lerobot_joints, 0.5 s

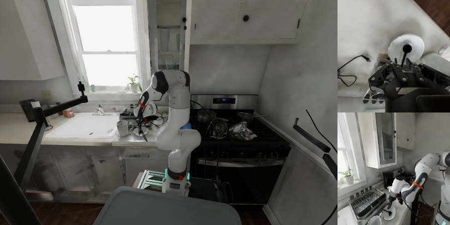R joints 18 5 23 -139 -7 164 10, 427 384 83, 25 23 -94, -62 78 3, 37. Camera -655 -66 705, 90 17 -39, 18 -98 0
{"j1.pos": 18.4, "j2.pos": 5.0, "j3.pos": 22.6, "j4.pos": -139.3, "j5.pos": -6.7, "j6.pos": 164.0, "j7.pos": 9.7, "grip.pos": 41}

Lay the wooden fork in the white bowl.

{"j1.pos": 7.3, "j2.pos": 4.3, "j3.pos": 31.3, "j4.pos": -142.9, "j5.pos": 32.3, "j6.pos": 171.7, "j7.pos": -43.3, "grip.pos": 33}
